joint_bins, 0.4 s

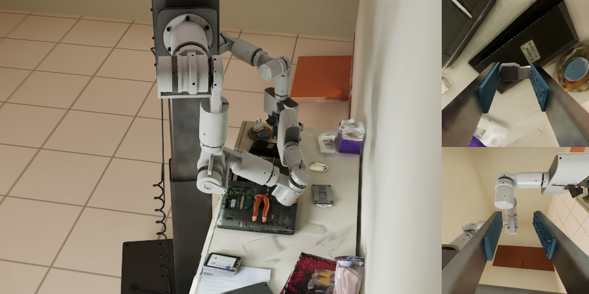R joints -92 101 100 -65 80 99 -28, 299 16 324, -3 99 10, -1 10 -100, 38. L joints -99 -92 141 -81 -6 88 99, 346 236 64, 0 0 -100, -50 87 0, 34. Torso joints 414. Base. Camera -61 -1756 1453, 8 81 -58, 100 -9 0

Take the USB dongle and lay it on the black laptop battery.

128 128 128 128 128 128 128 102 133 130 128 136 131 115 128 0 128 128 128 128
